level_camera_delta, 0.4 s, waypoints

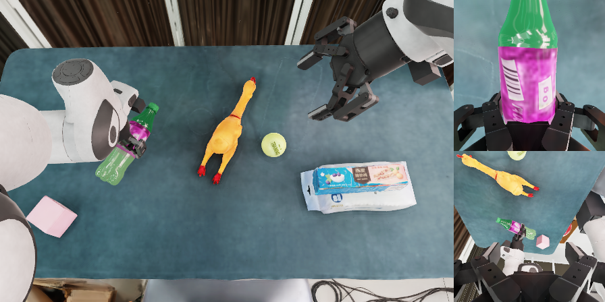R 127 454 303, -58 81 -1, 11 7 -99, 85. L -268 795 352, 0 100 0, 90 0 -43, 57. Camera 875, -1 92 40, 100 1 0

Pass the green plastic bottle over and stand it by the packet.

R449571499 L574464484507540467460
